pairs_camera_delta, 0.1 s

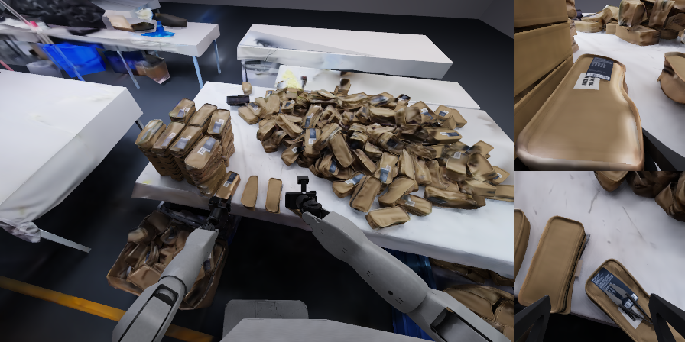R 184 110 826, -3 -17 99, 100 -3 3, 83. L -177 137 995, 25 -71 66, 97 20 -15, 66. Base. Camera 907, 0 -60 -80

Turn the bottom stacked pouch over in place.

R: position x=+0 y=+0 z=+0 rotation rx=+0.1 ry=+0.0 rz=+0.0 grip=+1 | L: position x=+10 y=-15 z=-18 rotation rx=+1.6 ry=-1.8 rz=+1.8 grip=-41 | base forward=+0 left=+0 turn_left=+0.0
